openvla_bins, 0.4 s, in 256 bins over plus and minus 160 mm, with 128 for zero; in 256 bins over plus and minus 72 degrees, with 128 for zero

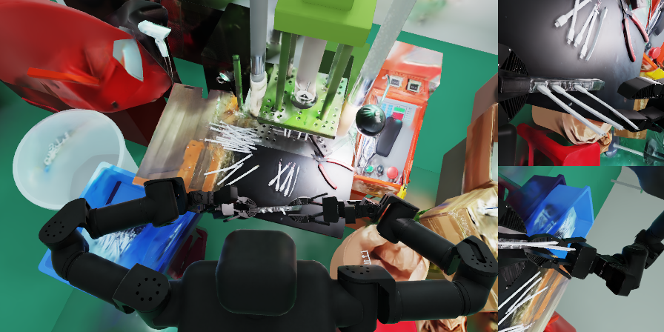R 137 141 1086, -98 6 19, -7 -100 -1, 28. L 9 147 1151, 77 19 60, 6 93 -37, 17. Camera 1146, -2 -37 -93

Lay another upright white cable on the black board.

115 129 130 127 127 129 77 128 128 128 128 128 128 0
